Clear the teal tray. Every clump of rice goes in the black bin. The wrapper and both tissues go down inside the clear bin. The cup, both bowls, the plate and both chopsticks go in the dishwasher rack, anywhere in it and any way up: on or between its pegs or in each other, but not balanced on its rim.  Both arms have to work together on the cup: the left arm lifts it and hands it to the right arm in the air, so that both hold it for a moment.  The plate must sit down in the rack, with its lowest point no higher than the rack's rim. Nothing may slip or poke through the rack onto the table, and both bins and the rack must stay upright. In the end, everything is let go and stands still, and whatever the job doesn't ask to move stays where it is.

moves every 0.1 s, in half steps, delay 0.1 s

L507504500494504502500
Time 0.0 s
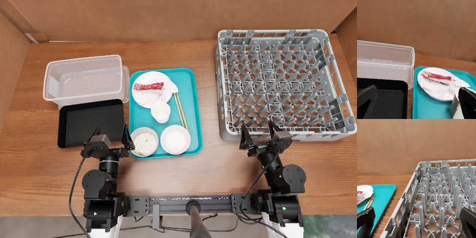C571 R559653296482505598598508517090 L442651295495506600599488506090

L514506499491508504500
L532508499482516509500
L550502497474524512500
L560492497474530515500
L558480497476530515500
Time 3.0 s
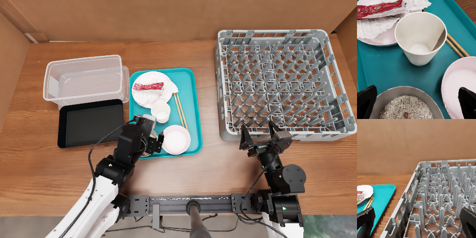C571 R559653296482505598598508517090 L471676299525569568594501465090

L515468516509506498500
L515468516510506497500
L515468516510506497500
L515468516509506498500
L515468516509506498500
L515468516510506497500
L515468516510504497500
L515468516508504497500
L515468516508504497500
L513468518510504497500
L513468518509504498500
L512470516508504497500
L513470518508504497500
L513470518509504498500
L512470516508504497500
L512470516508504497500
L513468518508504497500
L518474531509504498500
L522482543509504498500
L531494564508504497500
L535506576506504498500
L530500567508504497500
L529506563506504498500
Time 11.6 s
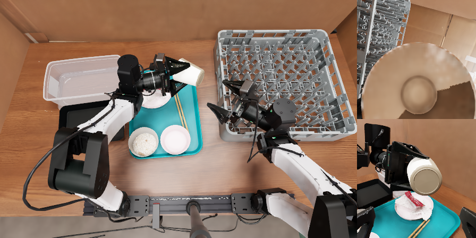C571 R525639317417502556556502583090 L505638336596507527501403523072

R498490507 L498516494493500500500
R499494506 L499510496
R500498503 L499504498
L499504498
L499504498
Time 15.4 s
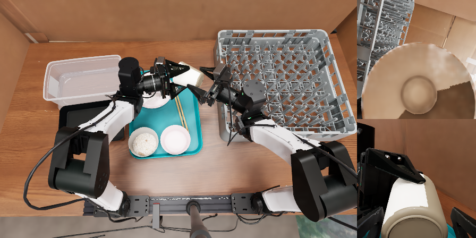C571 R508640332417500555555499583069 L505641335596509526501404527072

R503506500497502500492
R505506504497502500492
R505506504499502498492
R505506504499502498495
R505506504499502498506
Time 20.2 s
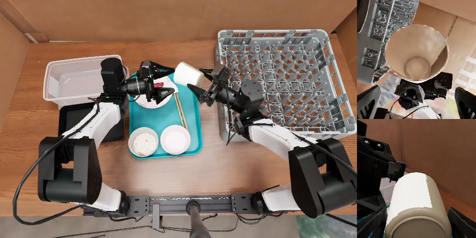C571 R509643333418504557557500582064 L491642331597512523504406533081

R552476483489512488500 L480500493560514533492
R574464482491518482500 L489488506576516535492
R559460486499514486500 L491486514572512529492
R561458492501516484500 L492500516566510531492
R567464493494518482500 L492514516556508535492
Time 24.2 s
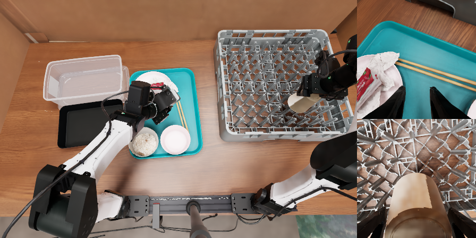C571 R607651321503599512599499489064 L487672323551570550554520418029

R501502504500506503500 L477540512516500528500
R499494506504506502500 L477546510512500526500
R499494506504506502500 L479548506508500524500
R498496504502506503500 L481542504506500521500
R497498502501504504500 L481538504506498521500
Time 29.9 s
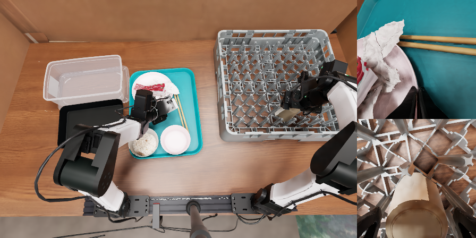C571 R607678322505598519599498485075 L481694330539573557543540419005

R497504490497500500500 L507378522510498497496
R500492493500500497500 L511360534516498495496
R500480497 L510352537521498494496
R502480496502500496500 L506378535521496494496
R503436500 L495368536519488496496
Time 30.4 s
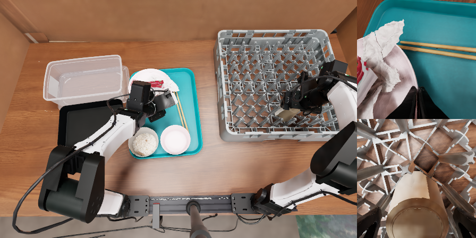C571 R607678322504598518599498485075 L481680329538576553542536417005

R502394499502500496500 L482354539515482496496
R480388500505492496460 L462360553519472496496
R458406504510484497460 L449376565524464495496
R439434495507480500475 L435412556518460497496
R422458496507474502493 L427440549513458498496
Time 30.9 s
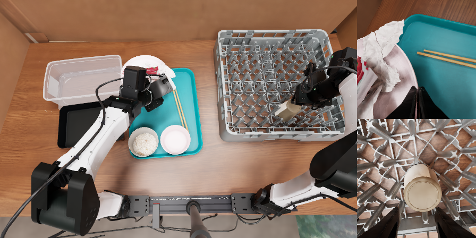C571 R603663320503599516599499488035 L477664334533575558551538423005

R415472496509470506500 L427448552513458498496
R407480492508468507500 L426454555513458498496
R432494486505476506500 L446456545513468498496
R430502483502476506500 L446464545512466499496
R423504480502476506500 L441464549512464499496
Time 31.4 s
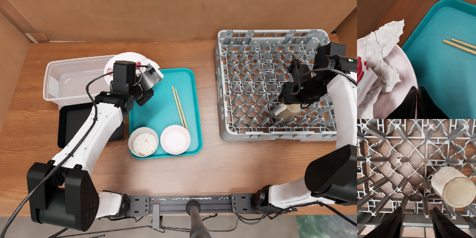C571 R589658320497598519600502504030 L466662340520575564565539435005

R407500482506470508500 L429464555513460500496
R433498487505478506500 L442462546513468500496
R434498485505478506500 L442460546513466500496
R425502483505474506500 L437460549514464499496
R407502482504468509500 L426460555514458499496
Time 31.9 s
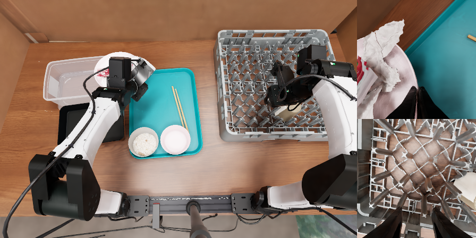C571 R575659319490598520598506519030 L457663345508575566575539447005

R404500482504468509500 L421464554513456500496
R404502482504468509500 L419462555514456502496
R404502479506468508500 L419462553514456502496
R436502481505478506500 L437464539511466502496
R436500481503478508500 L438464537511466502496
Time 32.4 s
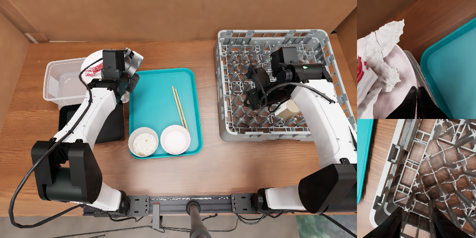C571 R557659317482596519592510538030 L445664353492574567585540465005

R430502483503476508500 L433466540511462502496
R410502480504470509500 L422466546511458502496
R437504482503478508500 L436466535511466502496
R437506479503478508500 L438466531512466503496
R430508480503476508500 L438464534512466503496
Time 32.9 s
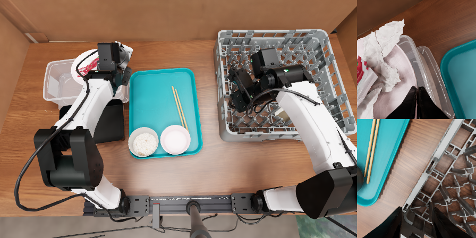C571 R544658316475595519585512551030 L436664358480574564589540480005

R410508477502470509500 L430464540512462503496
R437508479500478507500 L440466530510470503496
R438510484499478506500 L448466524511474504496
R430512487500476507500 L454464525512476503496
R410512487502470509500 L452464526512474503496
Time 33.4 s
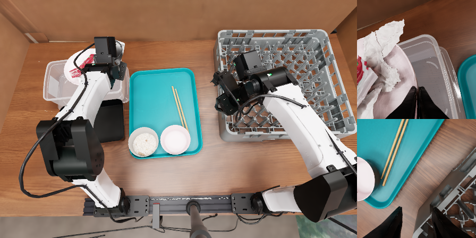C571 R531658314469594516576515563030 L429665362471574560591541493005

R404504489504468509500 L454466522510476503496
R404498492504468509500 L459466518511480504496
R404498492506468511500 L463464518511482504496
R434500495504478509500 L469464516511484504496
R436508491504474509500 L474464515511486504496
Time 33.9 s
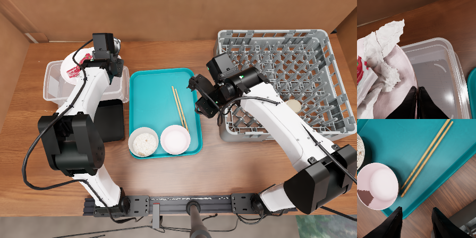C571 R513659312462592511562517577030 L425665364467574558591541500005

R428512491504470509500 L474466512511488504496
R423516490504468509500 L476466511511490504496
R431532484506462511500 L478466511510492503496
R444538485506462511500 L478466511510492503496
R456542481504464509500 L478466511510492503496
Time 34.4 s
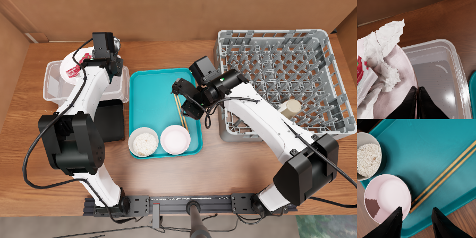C571 R501663311455589507547517587030 L425665364466574558591541501005

R471552474500468507500 L478466511510492503496
R484554472498472504500 L478466511510492503496
R493552470497476502500 L482472509508492504496
R494546475497478502500 L488482504505494504496
R495542476497482502500 L494490502
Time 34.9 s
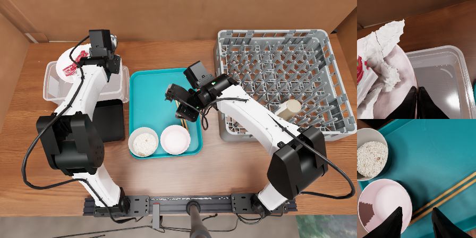C571 R496669311450587502532516593030 L423662366463572559591542505005

R495540476497484502500 L497492502
R498540477497484502500 L500492503
R498538477496484501500 L500492503
R498538477496486501500 L498494501
R499532478496490501500 L500494503
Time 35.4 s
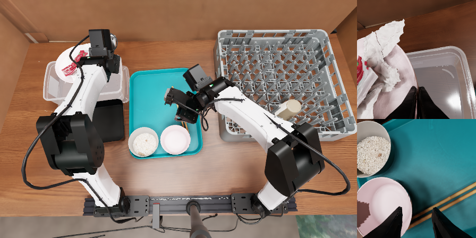C571 R495673310449586499525516595030 L422661366463572559590543505005

R502526479496492501500 L500494503
R503522480496494501500 L498494501
R501520482497494500500 L498494501
R501520482496494498500 L500494503
R502518483496496498500 L500494503
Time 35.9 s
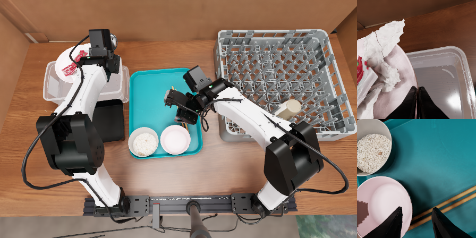C571 R495674309448585498523516596030 L422661366463572559590543506005

R502518483496496498500 L500494503
R502518483496496498500 L500494503
R502518483496496498500 L500494503
R502518483496496498500 L498496501
R501516484
R499512488
R498506494
R498504497
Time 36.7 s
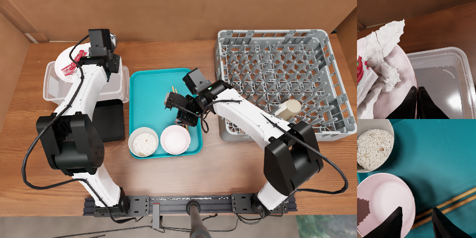C571 R496676308449586497522517596030 L422661366462571559590543506005

R499504498
R499504498
R499504498
R499504498
R499504498
R499502498
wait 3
R496518495 L496502511504494499496
R494536492 L488504521507488500496
R493562488 L486516528516478498496
R495576484 L486530528522470499496
R500574483 L487538520526466498496
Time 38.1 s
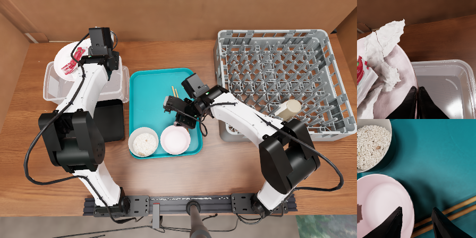C571 R494683307448585497520516597030 L420660370458566562589542516005

R502566483496502498500 L490550507526464498496
R503544490 L495556496522464496496
R502532493 L501558494521464494496
R500516497 L502548496524466492496
R499506498 L499538496526466491496
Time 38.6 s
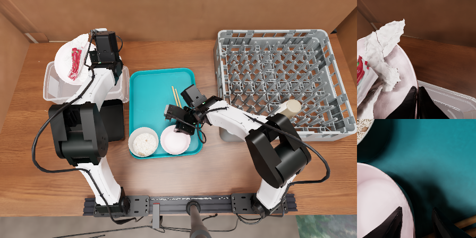C571 R494694304448585496519516597030 L416662376444550566583532546005

R500502500499504498470 L497532492527468490496
R500502500499504498470 L497530492529468488496
R501502502499504498490 L497530492529470488496
R504502502499504498492 L498530494528470487496
R504502502499504498492 L498526494526472485496
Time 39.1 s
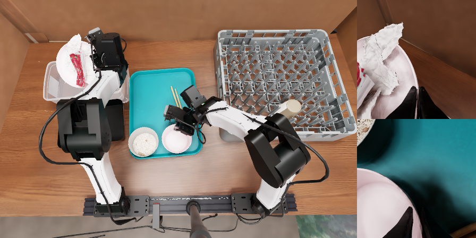C571 R493694304448585495519517597008 L413660378433536564572511569005

R504504502499504498492 L498518497530474483496
R499484508503504500492 L496504501534474482496
R494464515507504502492 L496492505537476480496
R507440502506504501492 L495488506537478480496
R518416491503504500492 L496486505536480481496
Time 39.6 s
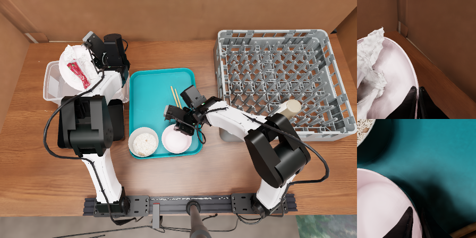C571 R494694303448585495519518596008 L410660378425531559558488580005

R518404494506504501492 L497492502530484483496
R511390504511504504493 L496496501526486485496
R507386510509504506493 L494498499526488485496
R502378516512504506493 L494496499526490485496
R500370527513506508493 L496496498525490484496
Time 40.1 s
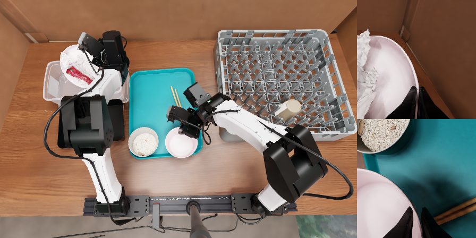C571 R498682297452587490520523595007 L408656379422526557548465581005

R505368534514506509493 L494496495525490484496
R508370537514508509493 L492492493528490484496
R508398534514508509493 L492492493520494487496
R527416542516514508493 L490494487519494488496
R549428549512520506493 L488492481522494486496
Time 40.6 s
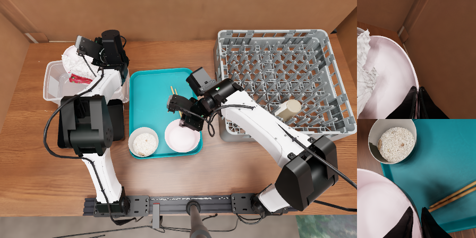C571 R499665300451587492523521595007 L407654379421524557539448576005

R567426560512526506493 L488490477525494486496
R546430548515520506493 L493490478517496490496
R547438547515520506493 L494480475519498488496
R557448550515524506493 L496472471523498488496
R574454559514528505493 L493470468529498486496
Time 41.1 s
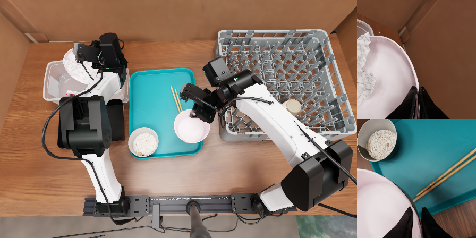C571 R509661307450587499535521591007 L405654377420522557532435569005

R557456547514522505493 L495476474522500489496
R555458544512522503493 L496482475519500488496
R562460546512524503493 L498484474519502488496
R575458557512528503493 L498482474522502489496
R559458546512524503493 L499482478516504491496
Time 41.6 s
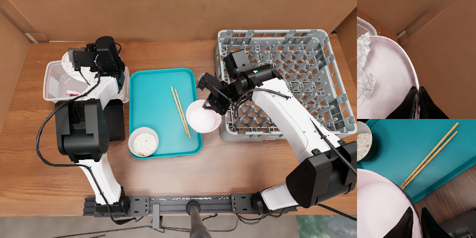C571 R522660315451587508549520585007 L404651372420518557525423559005

R557458547512522503493 L500484483514504492496
R562456553514526502493 L504486485512506493496
R574456562514530502493 L504488485512506493496
R558460551512524503493 L503490488508506494496
R558464551511524502493 L504488489506506495496
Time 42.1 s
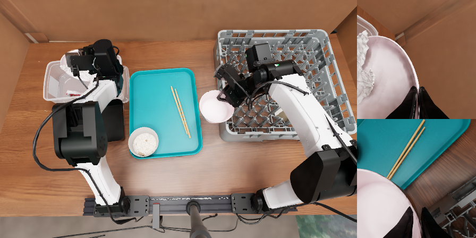C571 R534658323452586517561518577007 L403650370419515557521417552005

R563470555510526500493 L504488489506506495496
R576472565508532501493 L504488489506506495496
R561474552507526500493 L503490490505506496496
R563474551507526500493 L504490492503506498496
R569472556507528500493 L504492492502506499496
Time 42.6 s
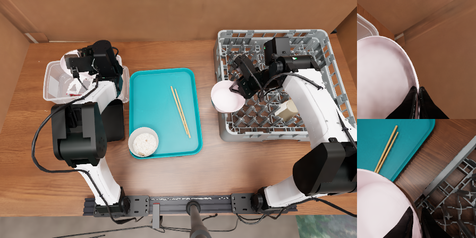C571 R545657331455585526572518567007 L402649369419515557519415549005

R583472565509532498493 L505492494499508498496
R567476550507526500493 L505492494499508498496
R566476548506526498493 L506482495496508501496
R572474553508530497493 L508474497491508502496
R587474563508534497493 L509466498490508503496
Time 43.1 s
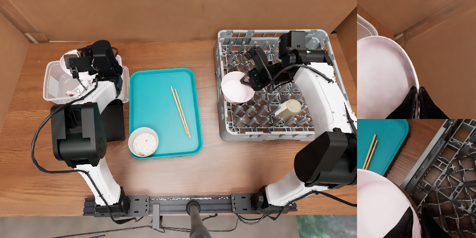C571 R556656339458585533580518557007 L402649369419515557519415549005

R572476546508528497493 L510462503495508504496
R573476548508528497493 L510436510492508506496
R575474551506530498493 L514416515484508509496
R590474560508534497493 L515396516484508512496
R575478547505528496493 L516404511493508510496
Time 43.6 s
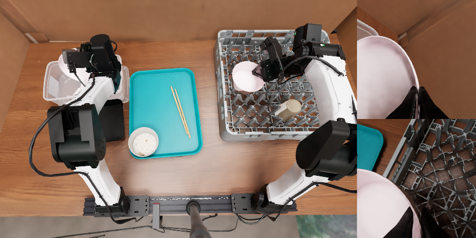C571 R568656348463584540588517545007 L402646370420520556521422558005

R575478544505530496493 L515414506492508509496
R579474549505532496493 L514426505484506509496
R592474553505536496493 L515424506484506509496
R577478540504530495493 L514432505492506509496
R576482538502530496493 L515444504493506508496
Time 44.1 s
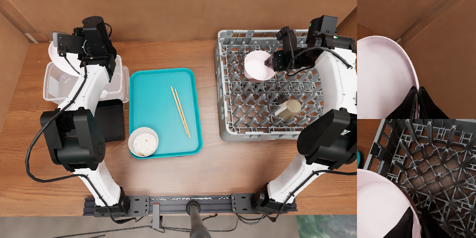C571 R580655357470583547594517530007 L402633372420522555525427564005

R578480541502530496493 L517454502490506507496
R587480547503534498493 L517452502490504507496
R579484536502530496493 L517458502493504508496
R566496525499526496493 L517470502495504506496
R552502519498520497493 L518484501492506506496
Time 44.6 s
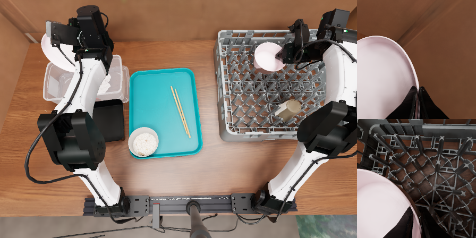C571 R591656365477583550597517517007 L402626373419521555527430566005

R546506515496518498493 L520486503491506504496
R545506514498518497493 L520486503492506503496
R542500513499516496493 L520484503495506504496
R538494511499516496493 L520490503495506504496
R537490510501514494493 L520492503492506503496
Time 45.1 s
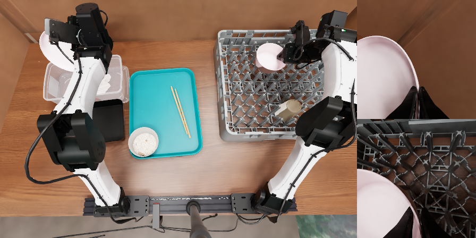C571 R595661368479585548598519511007 L402625373419521555528431567005

R539492508499514496493 L520490503492506503496
R539492508499514496493 L520490503494506502496
R539492508502514496493 L518490504495506504496
R534488505502512496493 L518492504495506504496
R530484503504510495493 L519494506495506504496
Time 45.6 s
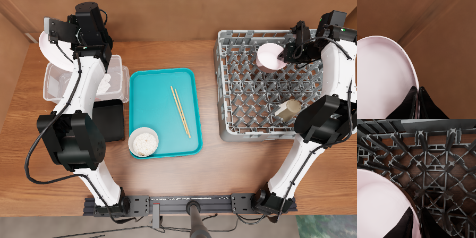C571 R597663369480586546598519507007 L402624373419521554528432568005

R528484504504510495493 L518494504497506502496
R528484504504508495493 L518494504497506502496
R527484502504508495493 L521494504497506502496
R527484502504508495493 L521494504496506501496
R527484502504508495493 L518494504497506502496
R527484502504508495493 L518492504497506502496
R527484502504508495493 L518494504497506502496
R524484505504508495493 L518496504497506502496
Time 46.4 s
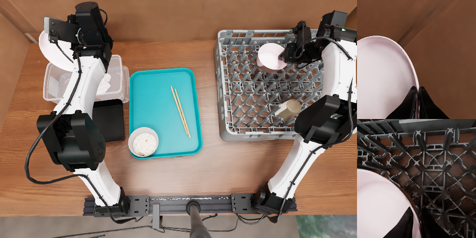C571 R598663369480586546598519506007 L402624373419521555528433568005

R516484505502506496493 L518496504497506502496
R506488505 L518496504496506501496
L518496504494506502496
R500504497 L518496504497506502496
R500506497 L518494504497506502496
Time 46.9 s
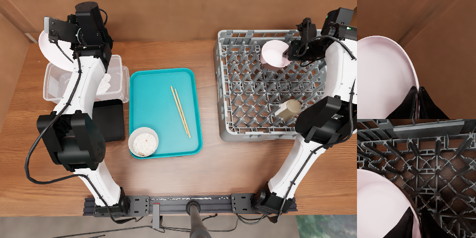C571 R601661370484586549599517504007 L402624373419521555528432568005

R498504497 L518496504496506501496
R498504497 L518496504496506501496
R498504497 L518496504497506502496
R498504497 L518496504497506502496
R498504497 L518496504496506501496
R498504497 L518496504494506502496
L518496504497506502496
L518496504497506502496
L518498504496506501496
L518498504494506502496
L518498504496506501496
L518498504496506501496
L518498504496506501496
R500518500 L536500498495510506496
R500534500 L554502492491516512496
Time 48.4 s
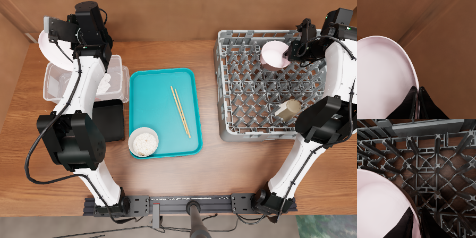C571 R601661370484586548599517503007 L403623373419521555528432568005

R499548498 L577508480488524517496
R497544492 L588508467483528520496
R498530494 L586500465482530523496
R498514494 L586498465482530523496
R498506494 L589506466481532524496
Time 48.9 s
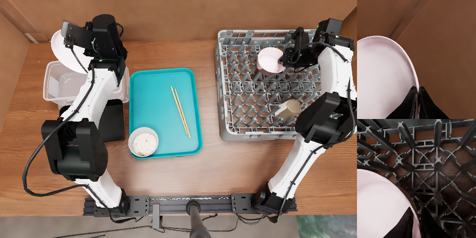C571 R601671370483587547598518503007 L417625370425515564543437565005

R497510492 L589512469479534526496
R497512492 L593514471479534526496
R497512492 L594512469480536527496
R498512491 L593512471482534526496
R498512491499498498529 L593512468482536526496
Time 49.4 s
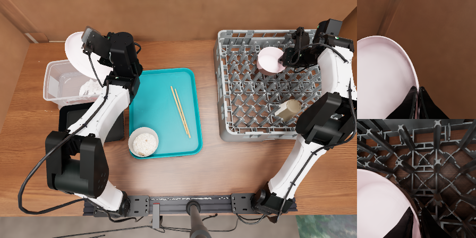C571 R601671371484586549598517503007 L433626364435511576562449560005

R498512491499498498529 L593512468482536526496
R497508490497498500520 L592512469482536526496
R498498494 L593512468485536526496
R499498496 L593514468485536526496
R499498496 L592516466485534526496
